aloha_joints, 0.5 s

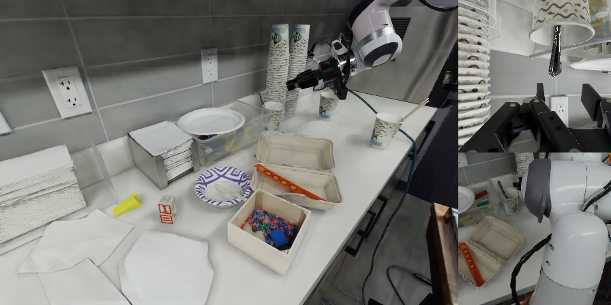R joints -60 23 22 -110 81 131 -125, 643 -323 194, 83 37 -41, -41 91 -1, 45. Camera 376 502 430, 46 -71 -54, -84 -55 0
[-1.049, 0.397, 0.391, -1.915, 1.407, 2.283, -2.189, 0.51]

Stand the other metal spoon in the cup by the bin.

[-1.063, 0.381, 0.381, -1.927, 1.381, 2.238, -2.180, 0.51]
